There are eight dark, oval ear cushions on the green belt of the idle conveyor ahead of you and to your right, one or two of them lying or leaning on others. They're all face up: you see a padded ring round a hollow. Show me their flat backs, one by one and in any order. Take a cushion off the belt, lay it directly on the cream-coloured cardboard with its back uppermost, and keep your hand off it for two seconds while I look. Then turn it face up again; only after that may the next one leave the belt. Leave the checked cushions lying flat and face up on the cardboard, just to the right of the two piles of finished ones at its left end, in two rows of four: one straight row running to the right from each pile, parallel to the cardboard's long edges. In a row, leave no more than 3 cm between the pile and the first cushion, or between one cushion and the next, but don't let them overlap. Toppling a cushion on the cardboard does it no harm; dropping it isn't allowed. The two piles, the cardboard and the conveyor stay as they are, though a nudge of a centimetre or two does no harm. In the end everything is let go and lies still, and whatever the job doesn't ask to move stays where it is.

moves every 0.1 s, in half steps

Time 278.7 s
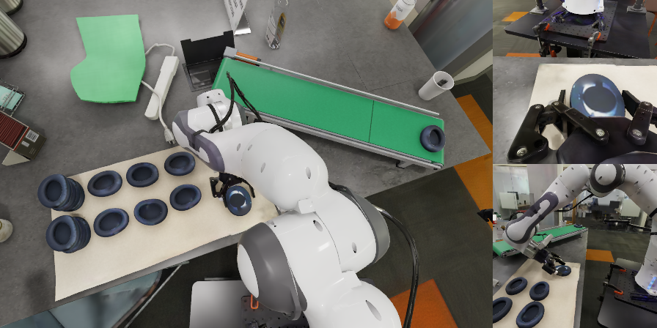C570 R514700283529555421406501466088e532590252

R496504486
R495504493
R494504497
R494502501
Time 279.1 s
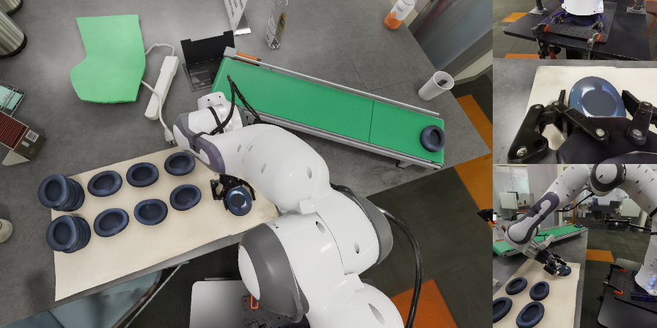C570 R514700281528554421406501467088e532589251

R494500503
R497500504
R497500504
R499500504
R499500504
R499500504
R499500504
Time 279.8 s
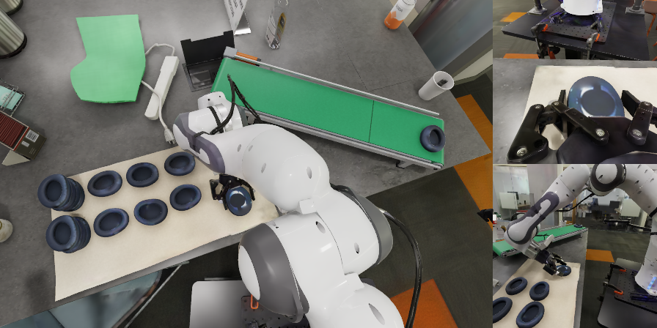C570 R514700282528554421406500467088e532589251

hold
hold
hold
hold
hold
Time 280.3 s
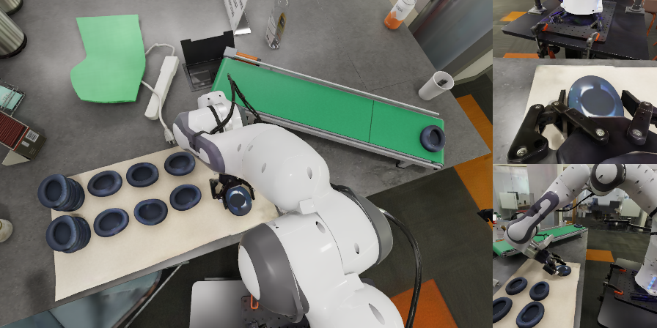C570 R514700282528555421406500467088e532589251

R500502500498500498460
R500502500498500498460
R500502498498500498460
R500502498498500498460
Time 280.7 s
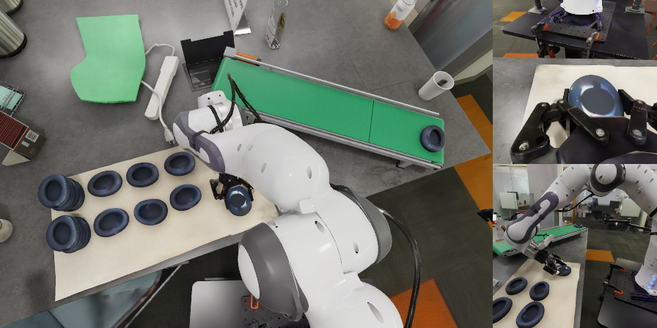C570 R513700282528554421406500467078e532590252

R500502498498500498460
R499502496498500498460
R499502496498500498460
hold
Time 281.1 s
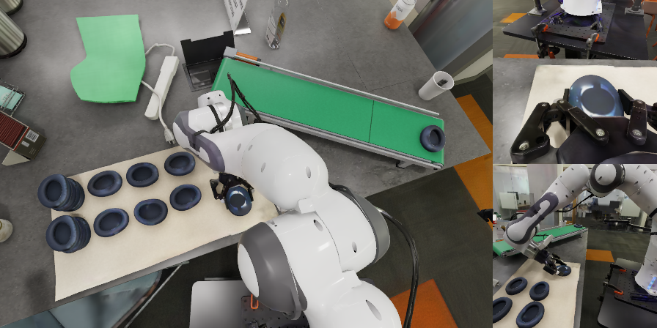C570 R513700282528553420405500467077e532590252

hold
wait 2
R500480498508500503490
R500458500517500506490
R498426502530498512490
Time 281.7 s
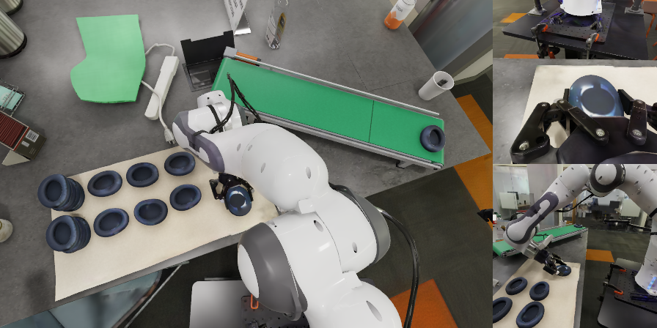C570 R513699282528555421406500467077e532588251

R498394502543498517490
R499378504551494520490
R502376502555490521490
R503400504553484523490
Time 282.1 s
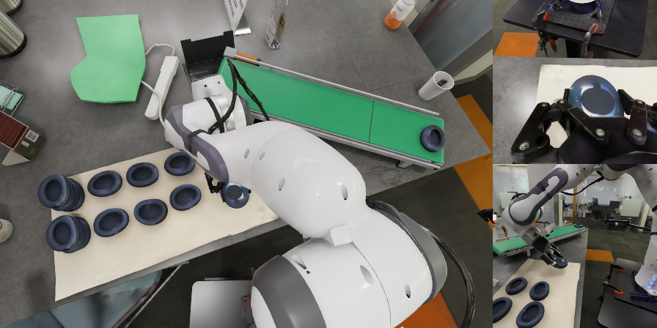C570 R510686287524573436406501466077e534571241

R503426504552478523490
R501456510548470524490
R500476518545466522490
R499486526543462523490
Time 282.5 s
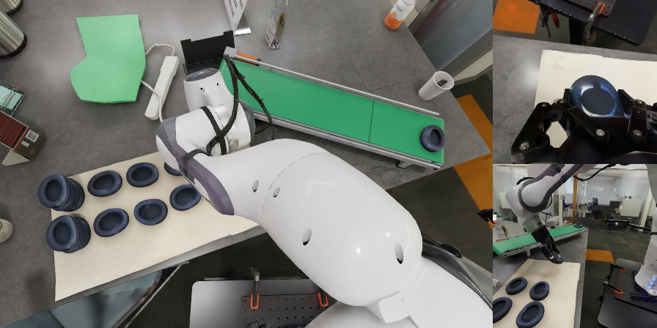C570 R505680291520587456410499456077e537558228

R500490532543460523490
R501488536543458523490
R501484538541458523490
R499482538542458525490
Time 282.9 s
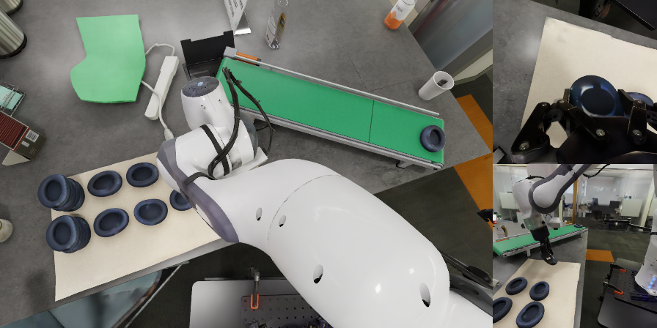C570 R501681297514596475418497443077e538554222

R497480539542458527490
R497480537540458527490
R495480535538458527490
R492478533536458530490
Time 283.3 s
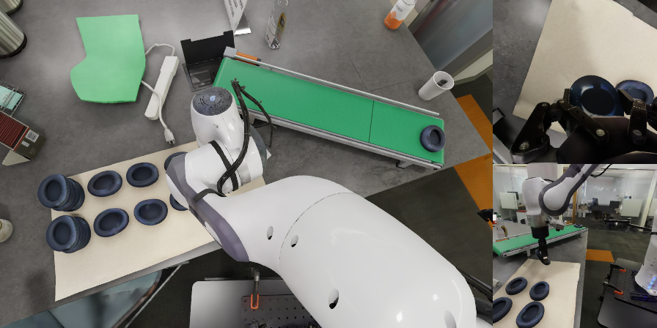C570 R497681305502600494430497429077e540551219

R488478534534460532490
R488478534533460534490
R488476534533460534490
R489476536533460534490
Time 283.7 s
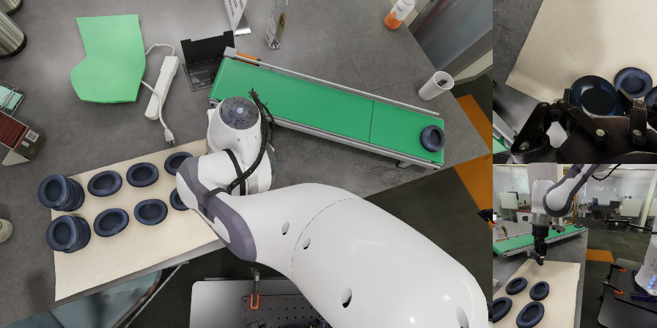C570 R493681311483598506443495418077e543550218

R487478536533462534490
R487480540531462534490
R485486542529462535490
R486490546527462535490
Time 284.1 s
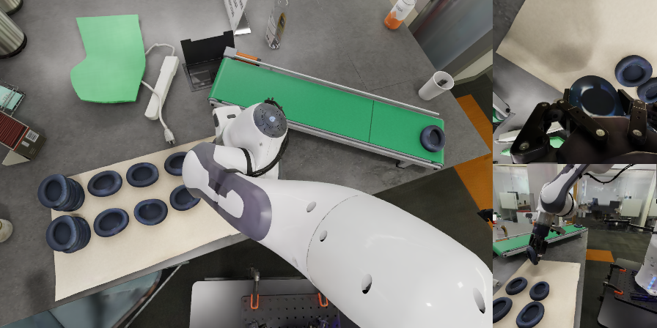C570 R488679315463592511458494409077e547551220

R485492552527462537490
R482490559525464539490
R480490563525464539490
R478494561521466540490
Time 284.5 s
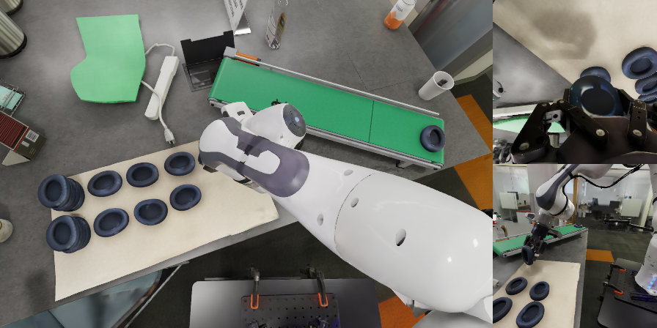C570 R484679321444582511474495404077e556556228

R477498555520466542490
R478518547517470540490
R481536541515476540490
R488532530514482528490
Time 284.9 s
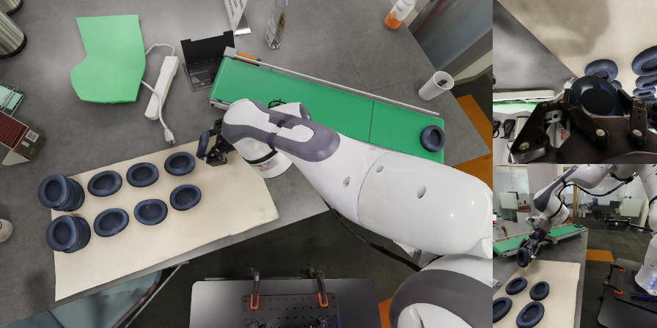C570 R481683326428569507486495401077e567567237

R489536524511488523490
R492530517513492519490
R494524513512492515490
R499516510511494511490
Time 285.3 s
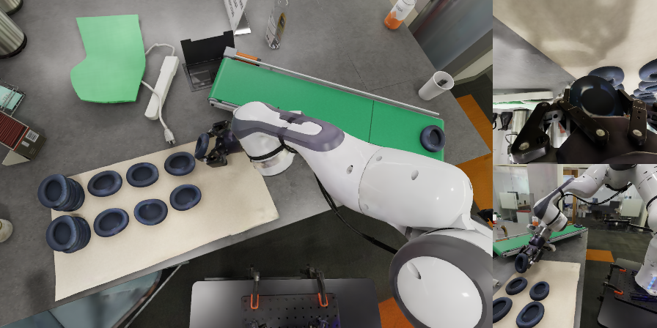C570 R479690327422562505489495401077e572576243

R504514512511494507490
R505510509511496507490
R505508507513496504490
R507508507513496504490
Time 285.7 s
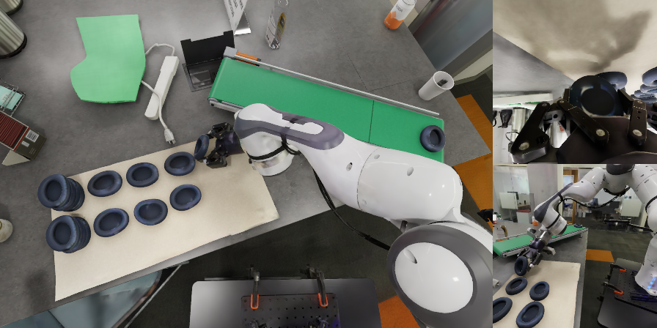C570 R478693328419559505490494401077e575581245

R509508507512496502490
R509508507512496502490
R509506507512496502490
R509500507512498500490
